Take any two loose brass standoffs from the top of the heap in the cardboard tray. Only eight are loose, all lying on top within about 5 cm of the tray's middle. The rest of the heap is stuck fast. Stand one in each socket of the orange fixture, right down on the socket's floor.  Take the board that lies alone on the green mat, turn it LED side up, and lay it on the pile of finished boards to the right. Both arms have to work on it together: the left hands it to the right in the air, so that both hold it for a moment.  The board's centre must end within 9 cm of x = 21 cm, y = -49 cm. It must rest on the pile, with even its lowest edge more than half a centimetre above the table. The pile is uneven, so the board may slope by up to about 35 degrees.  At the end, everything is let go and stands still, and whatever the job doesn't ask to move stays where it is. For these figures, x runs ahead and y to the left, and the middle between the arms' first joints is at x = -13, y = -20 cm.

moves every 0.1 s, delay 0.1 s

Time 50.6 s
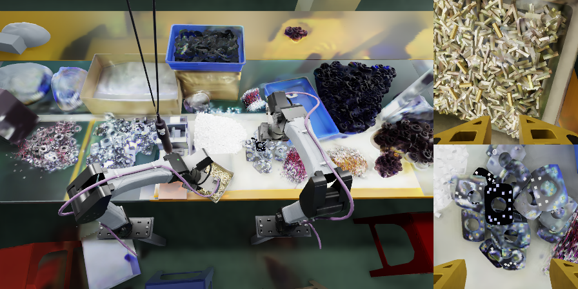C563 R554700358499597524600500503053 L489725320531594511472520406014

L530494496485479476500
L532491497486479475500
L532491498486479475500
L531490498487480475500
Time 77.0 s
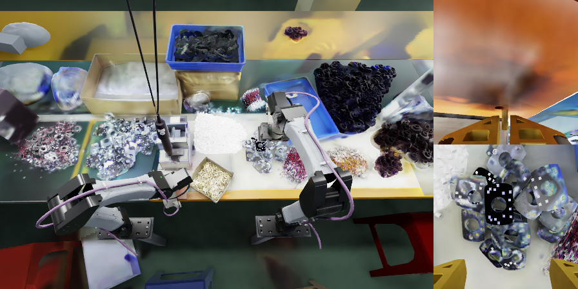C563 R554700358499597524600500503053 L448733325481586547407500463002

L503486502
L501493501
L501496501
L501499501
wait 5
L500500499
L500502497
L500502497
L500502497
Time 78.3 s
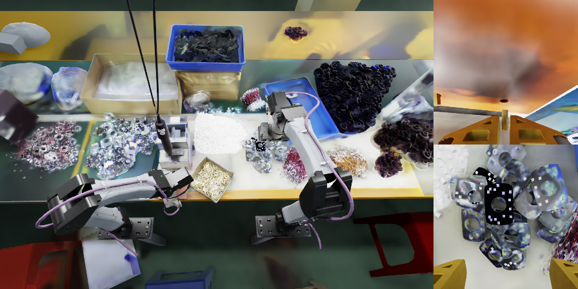C563 R554700358499597524600500503053 L449733325482586547407500463002

L500502499
L500502499
L500502499
L500502499
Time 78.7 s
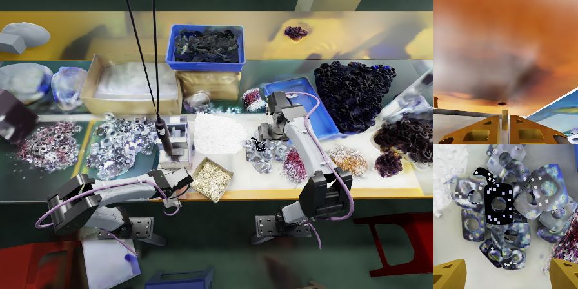C563 R554700358499597524600500503053 L449733325482586548407501463002

L500502499
L500503498
L500503498
L500503498
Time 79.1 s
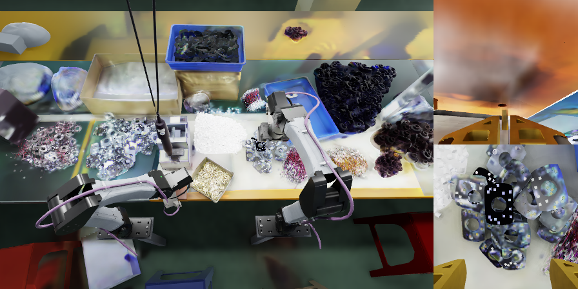C563 R554700358499597524600500503053 L449734325482586548407501463002

L501503499
L500503499
L500503499
L500503499
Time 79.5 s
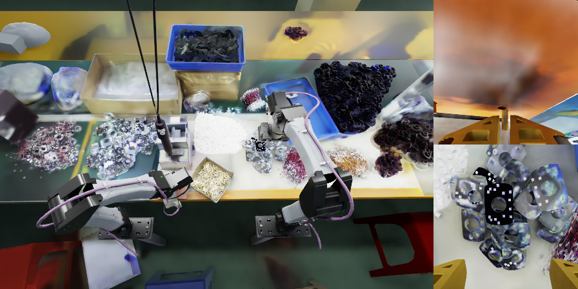C563 R554700358499597524600500503053 L449734326482586548407501463002

L500504499
L500504498
L500504498
L499504498
L499504498
L499504498
L499504498
L499504498
L499504498
L499504498
L499502498
L499500498
L499496498
L500493499
L500487500
L500481501
L500483502
L502486502
L501492501
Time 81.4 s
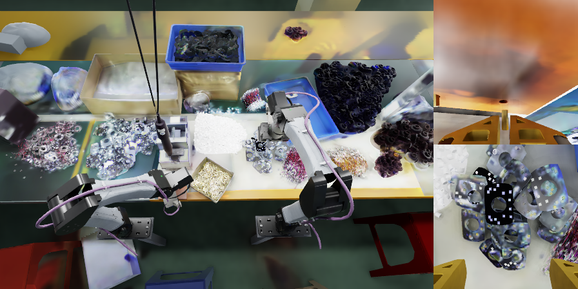C563 R554700358499597524600500503053 L449732326482586548407501463002

L500496501
L500499501
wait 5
L500500498
L500501496
L500501496
L500502496
L501501497
L501501498
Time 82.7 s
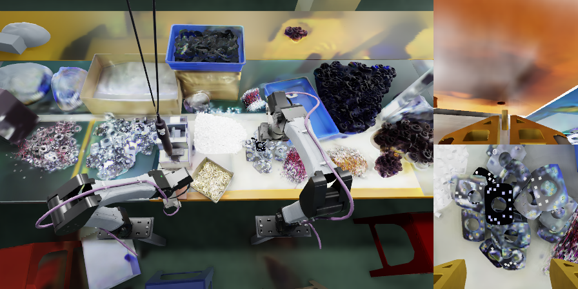C563 R554700358499597524600500503053 L448733325481586547407500463002

L502501498
L502502498
L502502498
L501502498
L501502499
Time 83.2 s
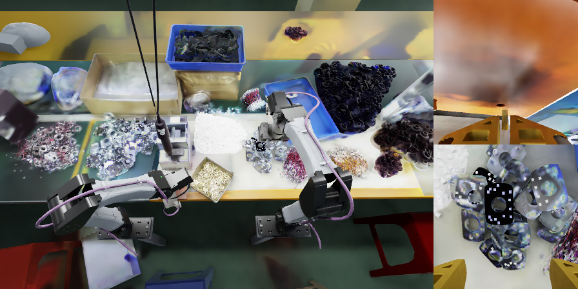C563 R554700358499597524600500503053 L449733325482586547407500463002

L501503499
L501502499
L501502499
L501502499
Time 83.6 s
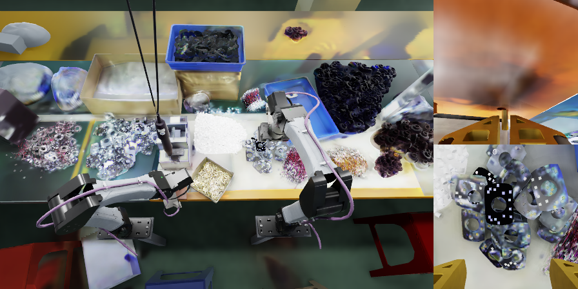C563 R554700358499597524600500503053 L449734325482586547407501463002

L500503500
L500503500
L500504500
L499504499
L499504499
L499504499
L499504499
L499504499
L499504499
L499504499
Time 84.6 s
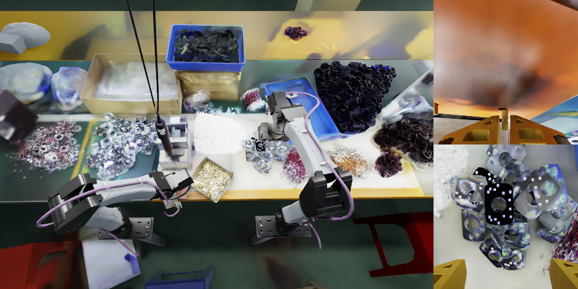C563 R554700358499597524600500503053 L449734325482586548407501463002

L499504499
L499502499
L499497499
L499492500
L499488500
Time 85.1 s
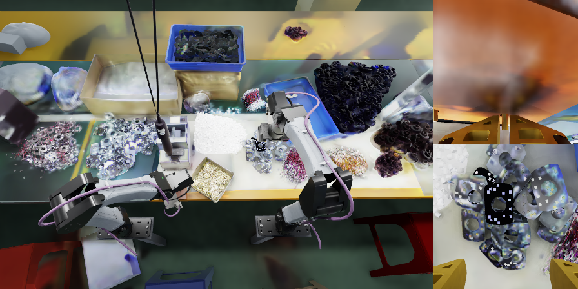C563 R554700358499597524600500503053 L449735325482586548407501463002

L499482501
L499476502
L500478503
L500484503
L499492502
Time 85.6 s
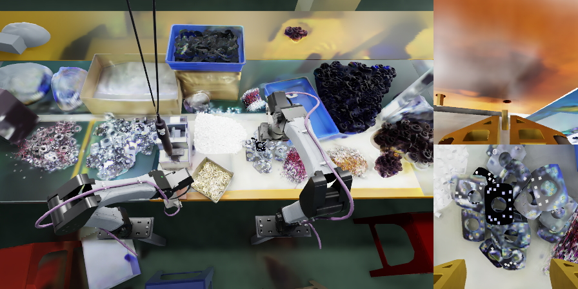C563 R554700358499597524600500503053 L450732325482586548407501463002

L498496501
L498499501
L498500502
L498500502
L499499502
L499499502
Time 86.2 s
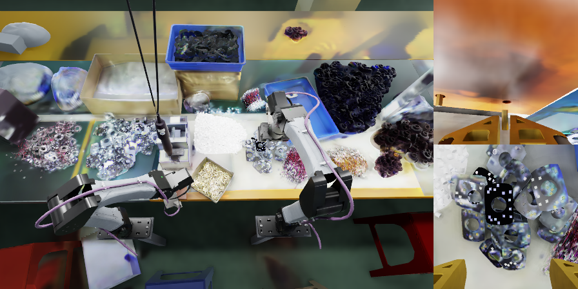C563 R554700358499597524600500503053 L449732325482586548407501463002

L499499502
L499498502
L499498501
L500499501
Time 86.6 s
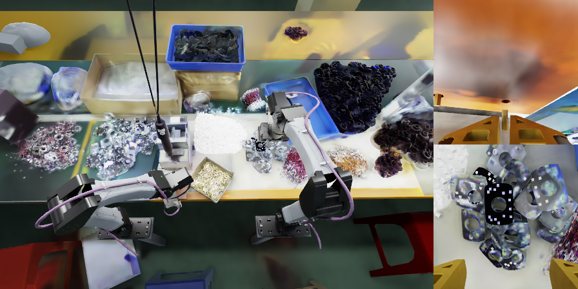C563 R554700358499597524600500503053 L449733325482586548407501463002

hold
hold
hold
hold
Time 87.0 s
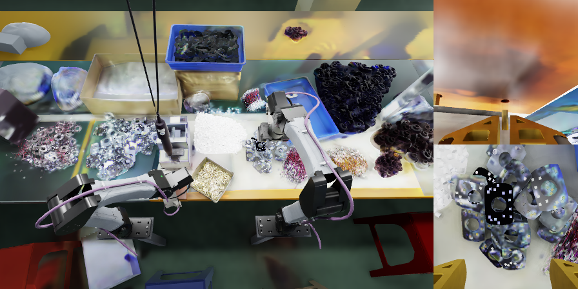C563 R554700358499597524600500503053 L449733325482586548407501463002

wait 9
L500500498
L500501496
L500502496
L499502496
L498503497
L499503497
L499504497
L498504497
L498505497
L498505497
L499505497
L499506497
L498506497
L498506497
L499505498
L501504499
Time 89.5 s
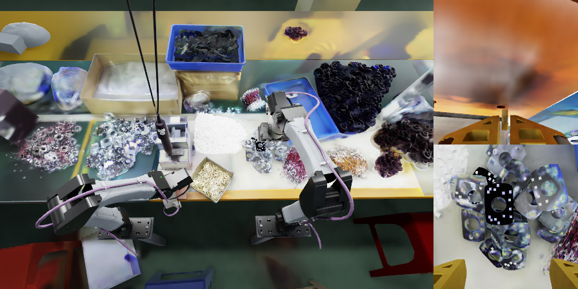C563 R554700358499597524600500503053 L448734325482586548407501463002

L501504499
L501504499
L500504498
L500504498
L500504498
L500504498
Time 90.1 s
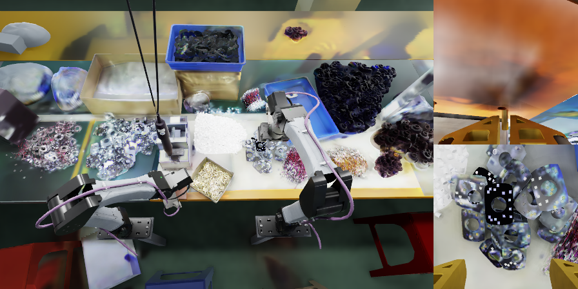C563 R554700358499597524600500503053 L448734325482586548407501463002

L500504498
L499504498
L499504498
L499504498
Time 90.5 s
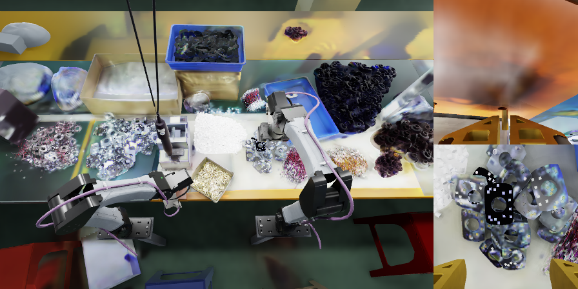C563 R554700358499597524600500503053 L449734325481585549407501463002

L499503498
L500503498
L500503498
L501502497499501500498
L501502497
L502502497
L502502498
L502502498
L502502498
L502502498
L502502498
L502502498
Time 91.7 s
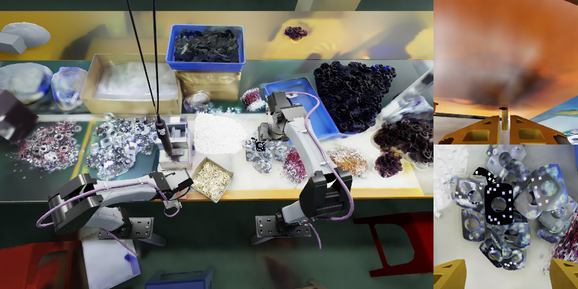C563 R554700358499597524600500503053 L449735325482586548407501464002

hold
hold
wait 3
L499499500500501500514
L499499500500501500513
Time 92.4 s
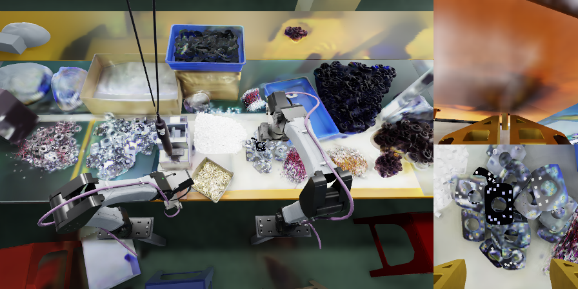C563 R554700358499597524600500503053 L449735325482586548407501464005

L500499500500501500510
hold
L500498501
L499498501
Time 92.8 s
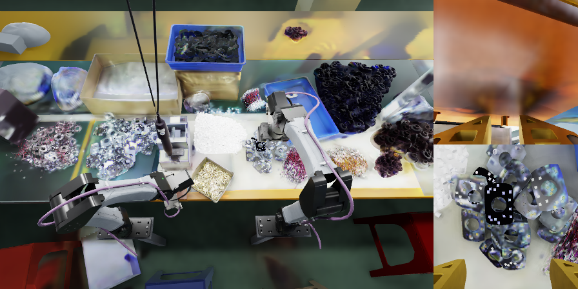C563 R554700358499597524600500503053 L449735324482586547407501464014

L500495501
L500493501
L499488501
L499484500
L499479499
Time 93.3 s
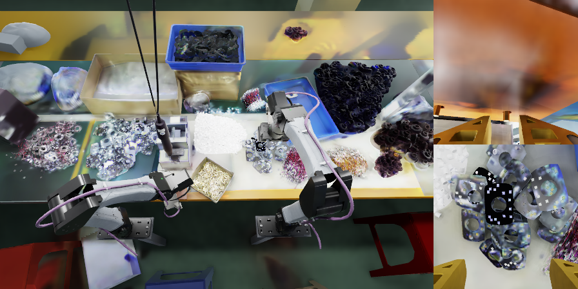C563 R554700358499597524600500503053 L449733324484586548407502464014

L500476499
L502471496
L501469493
L500472492
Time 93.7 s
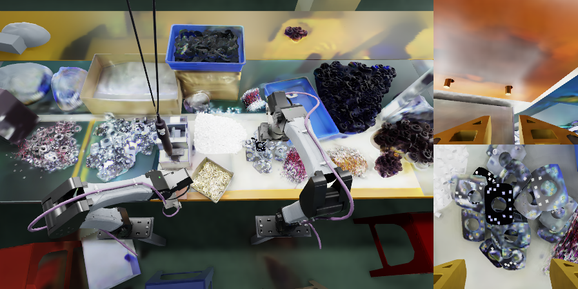C563 R554700358499597524600500503053 L451727324485586549406503466014

L498476493500498502500
L495484495500497503500
L495489497500497503500
L496491500500497502500
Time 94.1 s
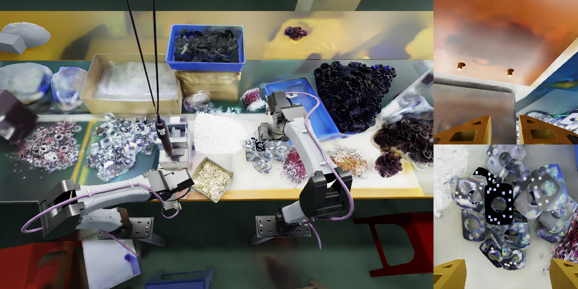C563 R554700358499597524600500503053 L451723321484586548406501466014

L498491501
L499491502
L500492502
L499493502
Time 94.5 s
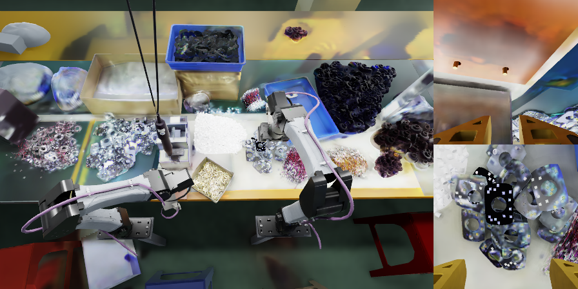C563 R554700358499597524600500503053 L451722321483586547406501465014

L498496501
L498498501
L499499501
L500499502
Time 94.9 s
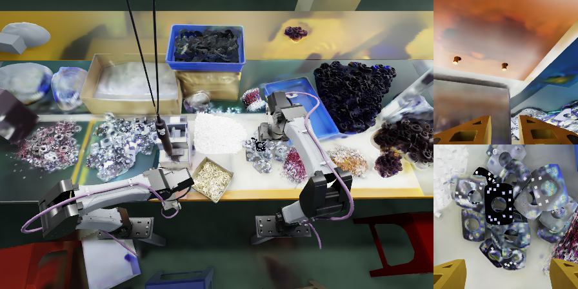C563 R554700358499597524600500503053 L450721321482586547407500464014

L500499502
hold
hold
hold
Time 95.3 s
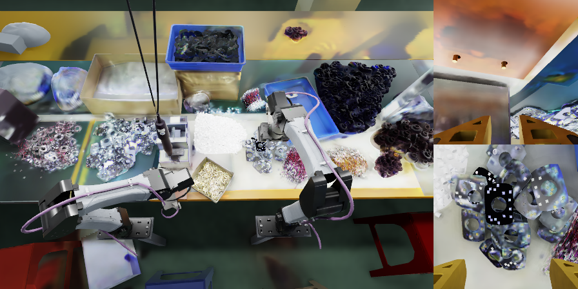C563 R554700358499597524600500503053 L450721321482586548407500464014

hold
hold
hold
hold
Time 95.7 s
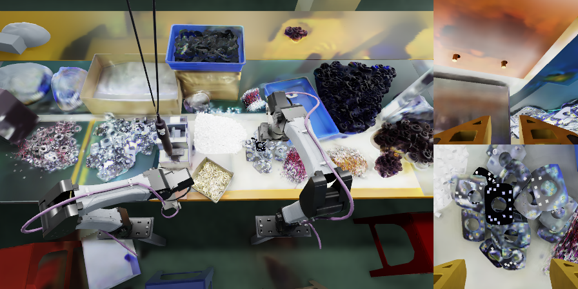C563 R554700358499597524600500503053 L450721321482586548407500464014

hold
hold
hold
hold
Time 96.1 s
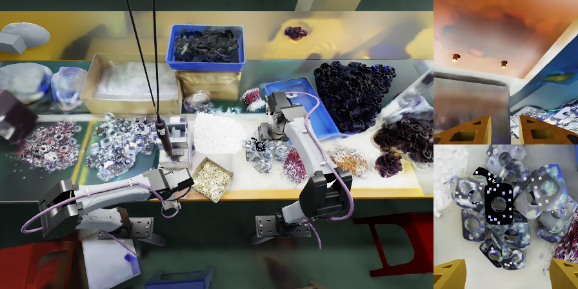C563 R554700358499597524600500503053 L450721321482586548407500464014

done
